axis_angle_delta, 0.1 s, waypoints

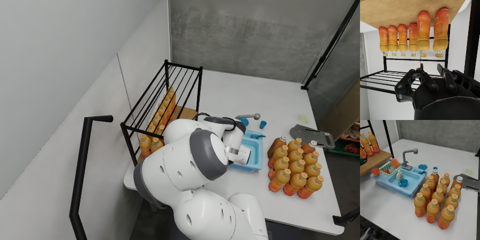R 446 258 341, 38 90 -23, -92 39 0, 51. Camera -149 173 1152, 65 9 -76, 13 -99 0

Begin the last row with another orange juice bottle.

position: 2.9 2.8 -1.5; rotation: -0.19 -0.07 -0.98 1.3; gripper: 5.2
